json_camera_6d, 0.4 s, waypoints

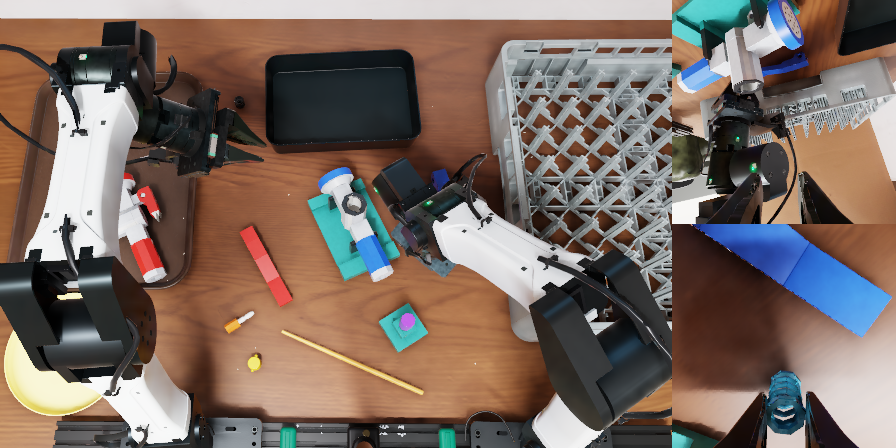R 152 35 904, 16 14 98, 75 63 -22, 17. L -107 -98 743, 75 16 64, 9 -99 14, 16. Camera 898, 0 -34 -94
{"right": {"position": [0.152, 0.035, 0.904], "rotation": [0.642, -0.766, 0.005, 0.749, 0.626, -0.217], "gripper": 0.017}, "left": {"position": [-0.107, -0.098, 0.743], "rotation": [-0.654, 0.042, 0.755, 0.094, -0.986, 0.137], "gripper": 0.016}}

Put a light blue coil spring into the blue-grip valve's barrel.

{"right": {"position": [0.139, 0.009, 0.856], "rotation": [0.634, -0.774, -0.011, 0.762, 0.627, -0.162], "gripper": 0.010}, "left": {"position": [-0.148, -0.094, 0.754], "rotation": [-0.711, -0.048, 0.702, 0.122, -0.991, 0.055], "gripper": 0.054}}
